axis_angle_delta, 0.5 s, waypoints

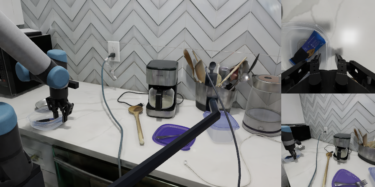R 329 74 49, -1 10 -100, 3 -99 -10, 38. Camera -380 -649 544, 84 39 -37, 42 -91 0

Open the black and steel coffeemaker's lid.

position: 0.5 -1.8 6.1; rotation: 0.09 -0.99 0.05 1.7
